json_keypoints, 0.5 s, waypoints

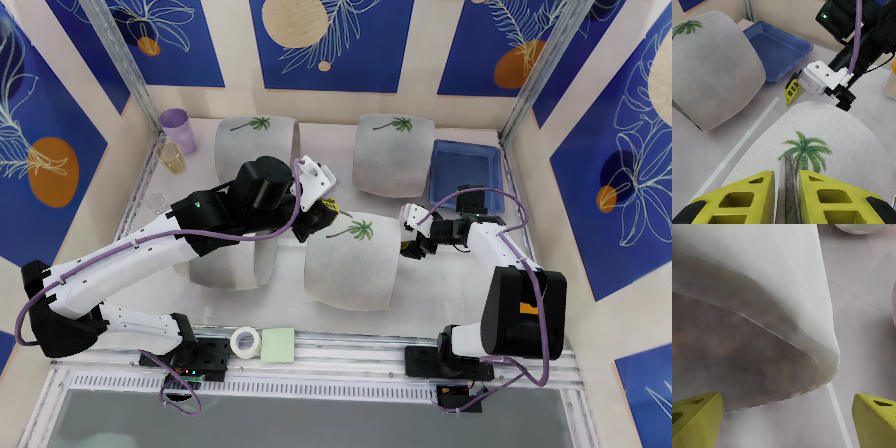R 286 -196 124, 31 74 -60, 95 -23 21, 64. L 214 -26 338, 47 -72 -51, -84 -54 -1, 10. Camera -180 -42 930, 51 1 -86, 3 -100 1
{"right": {"points": [248.6, -284.4, 196.1, 246.2, -186.1, 115.5, 325.9, -205.6, 133.1]}, "left": {"points": [157.7, 60.6, 398.8, 201.2, -34.4, 338.0, 226.8, -18.0, 338.3]}}

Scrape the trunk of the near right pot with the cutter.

{"right": {"points": [253.4, -286.7, 212.4, 256.7, -186.7, 133.9, 335.3, -206.9, 156.8]}, "left": {"points": [154.3, 65.0, 405.5, 201.2, -30.1, 348.5, 218.3, -19.6, 348.5]}}
